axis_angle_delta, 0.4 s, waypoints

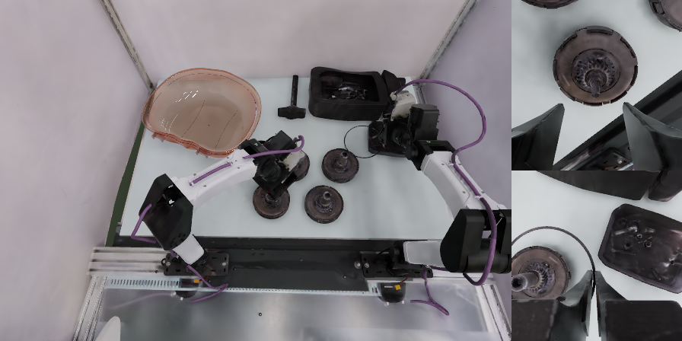R 379 -285 163, 79 17 -59, 21 -98 0, 4. L 215 74 117, 20 -22 -96, -73 -68 0, 65. Camera -156 64 950, 46 6 -88, 2 -100 -6

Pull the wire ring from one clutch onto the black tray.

right position: 5.4 -12.8 -3.5; rotation: 0.01 -0.02 -1.00 20.0; gripper: 0.0
left position: 0.5 -0.7 0.1; rotation: -0.69 -0.73 0.00 1.7; gripper: 6.6
